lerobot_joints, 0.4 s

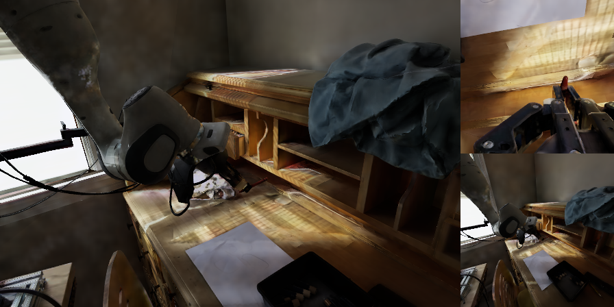R joints 52 20 -36 -143 -7 200 28, 594 170 181, 64 8 -76, -5 100 7, 7. Camera 369 -392 529, 30 87 -39, 94 -35 -6
{"j1.pos": 52.4, "j2.pos": 19.7, "j3.pos": -36.5, "j4.pos": -142.9, "j5.pos": -6.5, "j6.pos": 199.7, "j7.pos": 27.9, "grip.pos": 8}

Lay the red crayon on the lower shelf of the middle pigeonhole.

{"j1.pos": 49.3, "j2.pos": 27.1, "j3.pos": -35.6, "j4.pos": -133.4, "j5.pos": -8.1, "j6.pos": 202.2, "j7.pos": 27.5, "grip.pos": 0}
